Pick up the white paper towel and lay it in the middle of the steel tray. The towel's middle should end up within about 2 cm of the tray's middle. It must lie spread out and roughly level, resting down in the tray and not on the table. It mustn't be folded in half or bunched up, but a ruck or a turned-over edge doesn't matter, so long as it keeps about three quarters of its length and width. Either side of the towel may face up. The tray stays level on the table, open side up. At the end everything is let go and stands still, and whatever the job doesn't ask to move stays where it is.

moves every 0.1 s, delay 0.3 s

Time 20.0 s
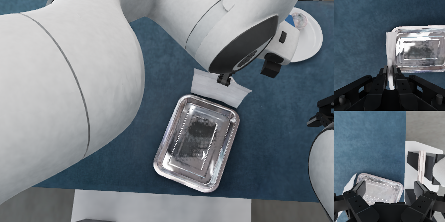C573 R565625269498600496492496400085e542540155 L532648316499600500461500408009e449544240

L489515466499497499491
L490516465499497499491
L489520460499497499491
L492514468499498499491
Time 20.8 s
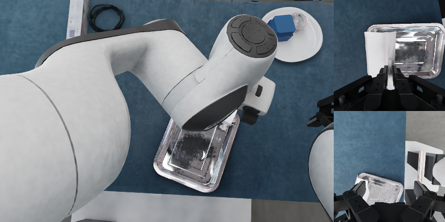C573 R565625269498600496492496400085e542540155 L524662298498600500461500408009e446539232

L492516467499497499491
L493517466499497499491
L491521463
L494515471
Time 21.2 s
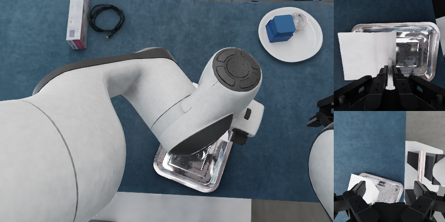C573 R565625269498600496492496400085e542540155 L521669290499600500461500408009e445538230

L493517471
L493519471
L493522469
L495518474
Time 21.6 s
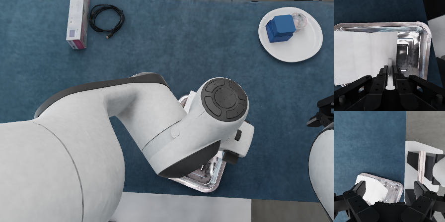C573 R565625269498600496492496400085e542540155 L518676281499600500462499407009e445538229

L496518478
L498517483
L500517486
L501517487
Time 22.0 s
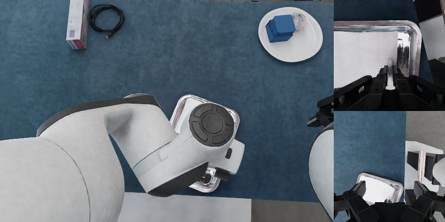C573 R565625269498600496492496400085e542540155 L514682273500600499463499407009e446538228

L503517490
L504516492
L505516494
L505516496
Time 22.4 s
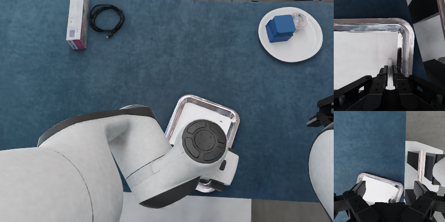C573 R565625269498600496492496400085e542540155 L512685268500600500463500407009e446538228

L505517496
L505517497
L505515498
L506512499
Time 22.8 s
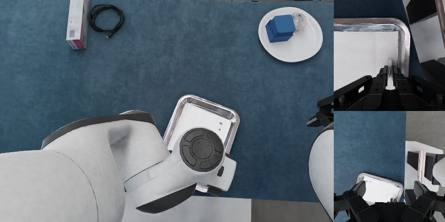C573 R565625269498600496492496400085e542540155 L512688266500600500463500407009e447538228

L506510500
L506508501
L506508501
L506507501
